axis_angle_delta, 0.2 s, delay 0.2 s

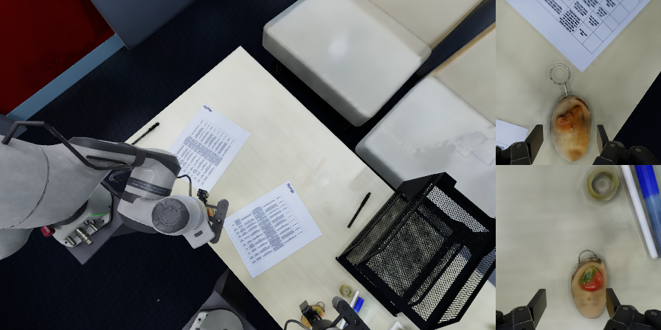R 238 -474 46, 1 0 -100, -14 -99 0, 70. L 232 0 25, 0 0 -100, -90 -44 0, 65. Camera 340 -113 852, 14 12 -98, 67 -75 0

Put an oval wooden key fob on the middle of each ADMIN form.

right position: -0.6 -1.2 0.0; rotation: -0.02 -0.01 1.00 0.5; gripper: 7.0
left position: 0.0 0.0 0.0; rotation: -0.73 0.62 0.28 0.1; gripper: 6.5
